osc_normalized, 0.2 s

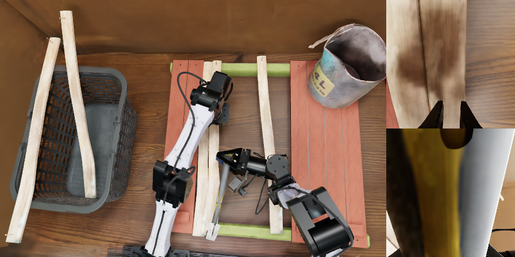R 329 53 139, 25 97 -4, 15 0 99, 36. L 474 78 76, 9 0 -100, -4 -100 0, 13. Camera 156 7 1128, 26 13 -96, 4 -99 -13

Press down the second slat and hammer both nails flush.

[0.004, 0.003, 0.006, 0.003, 0.000, -0.006, 1.00, 0.000, 0.000, 0.000, 0.000, 0.000, 0.000, 0.76]
